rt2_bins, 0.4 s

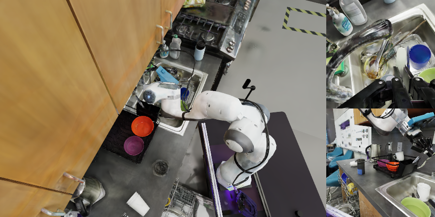R 544 327 360, 66 -33 -67, -66 -69 -31, 11. Camera -182 421 1445, 45 -4 -89, -10 -99 0

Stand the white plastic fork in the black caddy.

0 85 136 169 115 103 127 255
